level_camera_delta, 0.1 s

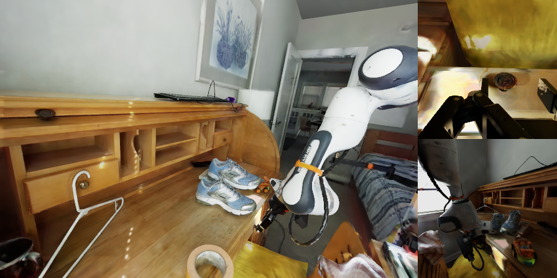R 282 517 609, -30 94 19, -56 -2 -83, 62. Camera 592, 2 25 97, 100 -10 0

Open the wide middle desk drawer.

R499518506501502497499
